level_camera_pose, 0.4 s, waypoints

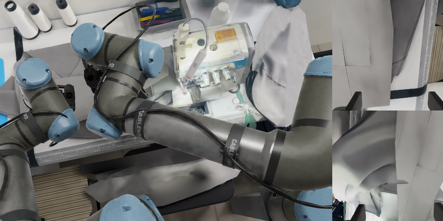R -81 889 341, 26 96 5, -42 7 91, 88. L -379 955 242, -23 97 -12, 17 -9 -98, 88. Camera 1231, 0 96 27, 100 0 0
R480722335526596505458507591088 L405739310477597488517491402088

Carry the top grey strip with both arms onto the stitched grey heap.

R480706333526596505458507591088 L406723309477597488517491402087
